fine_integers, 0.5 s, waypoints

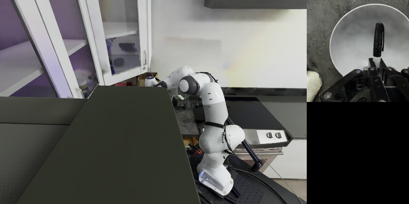R 677 -94 106, 3 0 -100, -33 95 -1, 11. Camera -127 609 989, 59 -55 -59, -68 -73 0
67711,-9390,10633,-5159,30719,-93,1102

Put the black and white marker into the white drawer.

49376,-1785,9389,-9817,30538,-3487,9
